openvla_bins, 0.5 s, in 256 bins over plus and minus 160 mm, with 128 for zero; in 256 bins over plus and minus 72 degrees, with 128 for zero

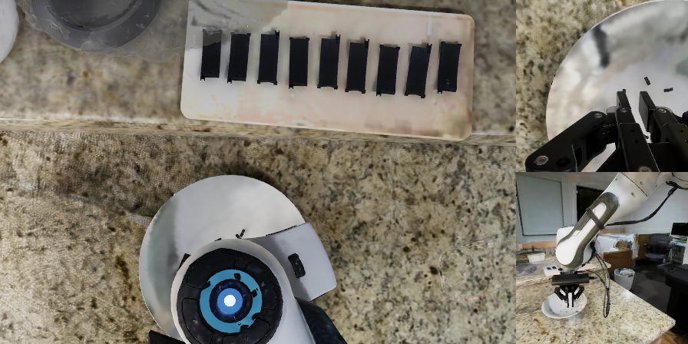R -22 132 759, 0 14 99, -93 -36 5, 17. Camera 803, -1 -12 -99

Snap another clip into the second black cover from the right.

128 128 131 128 128 128 46
